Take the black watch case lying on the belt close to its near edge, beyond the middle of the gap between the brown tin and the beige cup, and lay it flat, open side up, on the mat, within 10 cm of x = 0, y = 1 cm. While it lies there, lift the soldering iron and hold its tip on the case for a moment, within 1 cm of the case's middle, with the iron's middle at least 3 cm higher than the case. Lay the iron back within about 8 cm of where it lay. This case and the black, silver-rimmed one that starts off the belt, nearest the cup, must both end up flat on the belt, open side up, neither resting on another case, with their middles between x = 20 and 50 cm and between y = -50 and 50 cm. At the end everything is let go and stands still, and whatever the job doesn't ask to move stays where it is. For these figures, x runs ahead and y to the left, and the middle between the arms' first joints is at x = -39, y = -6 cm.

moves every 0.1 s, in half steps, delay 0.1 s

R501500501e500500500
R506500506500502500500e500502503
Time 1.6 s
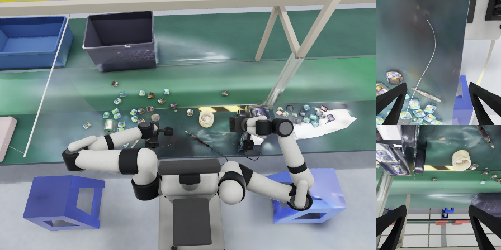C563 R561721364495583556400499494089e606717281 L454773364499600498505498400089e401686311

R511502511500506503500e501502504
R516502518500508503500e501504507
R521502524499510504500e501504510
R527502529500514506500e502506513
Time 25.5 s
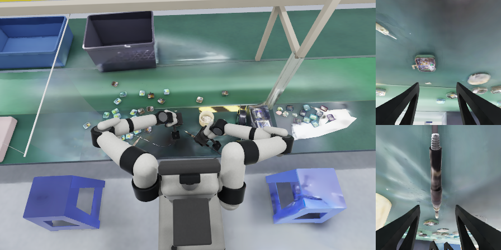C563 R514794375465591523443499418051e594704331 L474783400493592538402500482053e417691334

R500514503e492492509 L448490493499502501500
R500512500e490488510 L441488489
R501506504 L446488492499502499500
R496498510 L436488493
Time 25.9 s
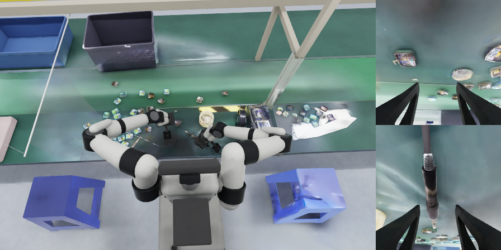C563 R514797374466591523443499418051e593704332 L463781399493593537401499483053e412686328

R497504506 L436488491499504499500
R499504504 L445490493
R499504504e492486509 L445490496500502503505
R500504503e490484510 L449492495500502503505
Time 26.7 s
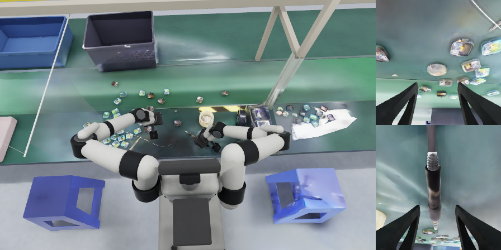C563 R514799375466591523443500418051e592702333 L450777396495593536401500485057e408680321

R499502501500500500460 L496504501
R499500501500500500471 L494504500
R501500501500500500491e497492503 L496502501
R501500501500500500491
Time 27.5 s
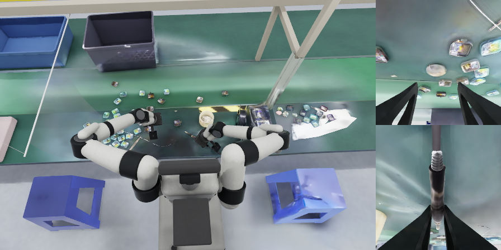C563 R514799375466591523443499418017e591701334 L450777396494593536401500486057e408680321

R503468503
R503472500
R504478501
R504480501
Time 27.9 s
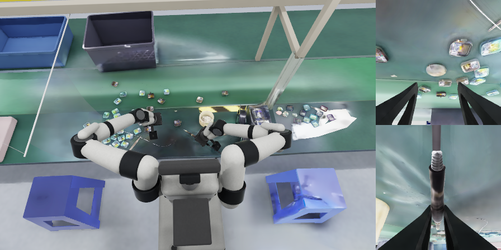C563 R514794375465591523443499418017e592698334 L450777396494593536401500486057e408680321

R504484501e497476500
R503486503e497476500
R501486501
R499486501
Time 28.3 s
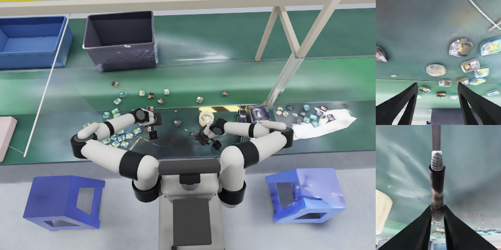C563 R514791375466591523443499418017e592695333 L450777396494593536401500486057e408680321

R500486503
R501492501
R500494500
hold
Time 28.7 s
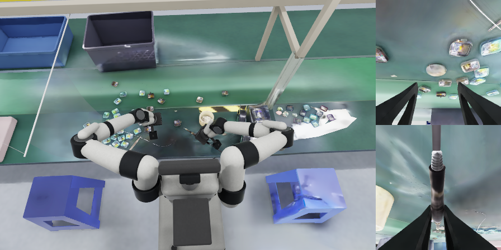C563 R514790376466591523443500418017e591694334 L450777396494593536401500486057e408680321

hold
hold
R489484511493502490490
R478470526484502479490
R458454546484500473490
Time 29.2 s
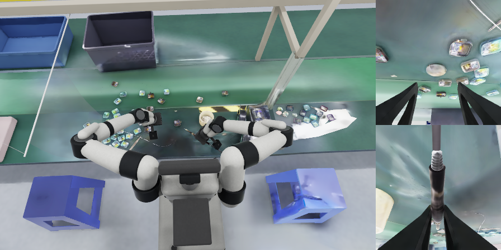C563 R513787376472595517442497419017e587693337 L450777396494593536401500486057e408680321

R459454547484502470490
R461460537481502470490
R461462537480500472490
R465468536481500473490
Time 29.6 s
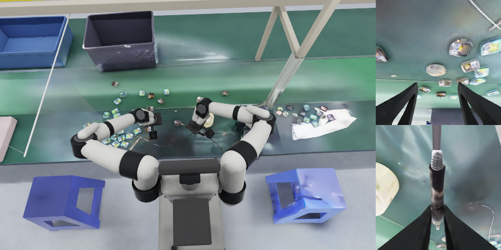C563 R507779384493600503439498421017e572692349 L450777396494593536401500486057e408680321

R469476526486500477490
R476484516489500483490
R485496513491500486490
R489504511494500489490e444488509
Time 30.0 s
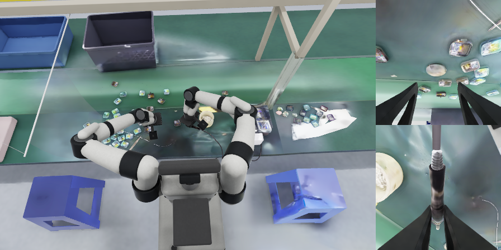C563 R503777388507600493438499421017e555689355 L450777396494593536401500486057e408680321

R492508509494500492490e449488506
R490504507496498493490
R492504511497500494490
R493506507496500493490
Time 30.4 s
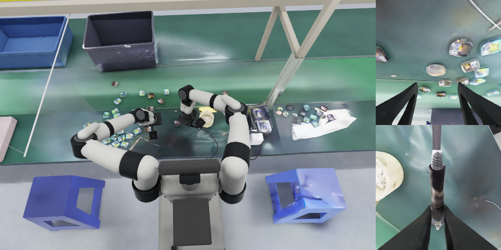C563 R502778390512599491438500421017e547689356 L450777396494593536401500486057e408680321

R493508507494500494490e453498502
R494508500494500494490e462490499
R497502503
R494494509
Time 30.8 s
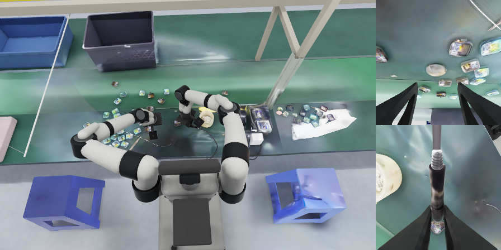C563 R501779389515598487438499421017e542689357 L450777396494593536401500486057e408680321

R500498506
R501498504
R501498504
hold
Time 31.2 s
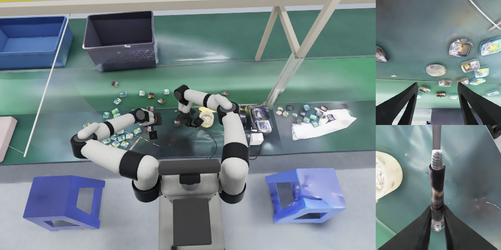C563 R501779390515598487438499421017e541689357 L450777396494593536401500486057e408680321

hold
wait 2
R501506501
R501514501
R501520501
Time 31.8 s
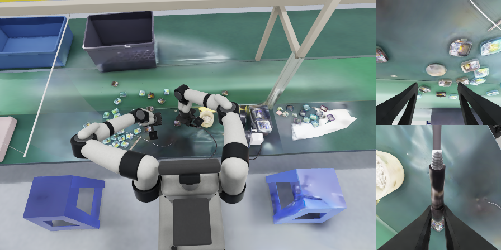C563 R501779391516598488438501421017e541689357 L450777396494593536401500486057e408680321

R501522499e490498499
R497514497e487490496
R501508499
R496504504
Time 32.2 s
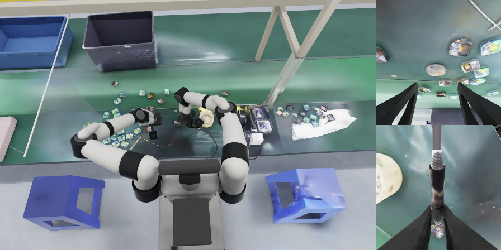C563 R502782391516598488438500421017e540689356 L450777396494593536401500486057e408680321

R500510500
R500512497
R499510496e490490496
R500508497e487486496
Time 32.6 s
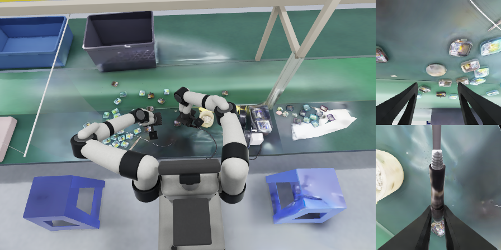C563 R502784391515598488438500421017e539689356 L450777396494593536401500486057e408680321

R500504497
hold
R500504494
R500504494
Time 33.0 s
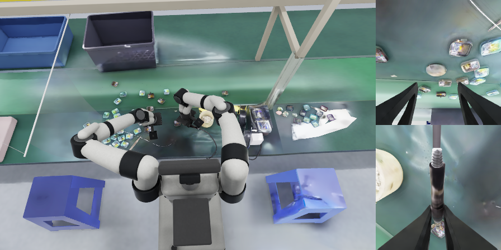C563 R502784391516598489439501421017e537688356 L450777396494593536401500486057e408680321

R500506494
R501504496e493490496
R501504496e490490496
R500502497
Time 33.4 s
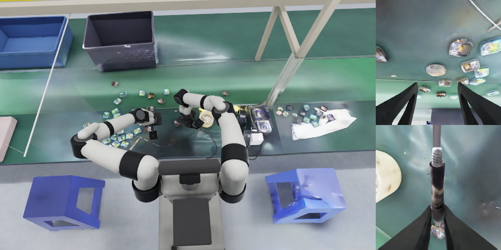C563 R502785391516598488438500421017e537687356 L450777396494593536401500486057e408680321

hold
R500504497
R499504499
hold
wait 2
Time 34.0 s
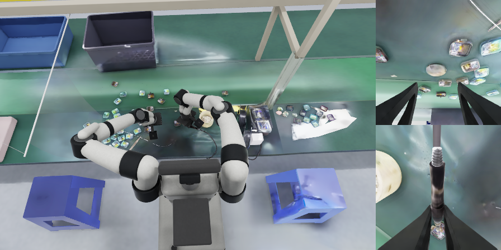C563 R502785391515598488438500421017e536687355 L450777396494593536401500486057e408680321

hold
R501502499
R501504499
R503504497
R504506499
R504506499
R504506499
R504506499
R504508499
R506506500
R504506499
R504506499
R506506500
R506506500
R504506499
R504506499
R504506501
R504506501
R501504499
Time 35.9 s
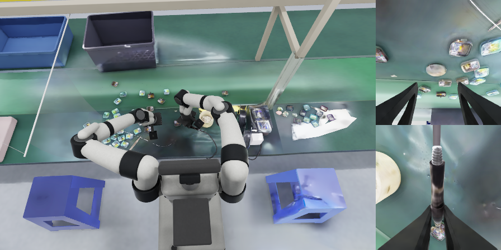C563 R502785391515598488438500422017e536687355 L450777396494593536401500486057e408680321

R500502497
hold
hold
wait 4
R511486491510498513490
